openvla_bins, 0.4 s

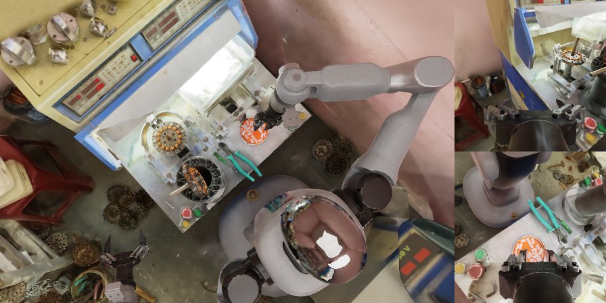R 114 -77 1250, -24 34 91, -95 8 -29, 39. L -325 257 1155, -16 -71 68, 98 -20 2, 101. Camera 1344, -1 -13 -99

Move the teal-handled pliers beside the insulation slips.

77 158 136 158 140 42 97 128 128 128 128 128 128 255
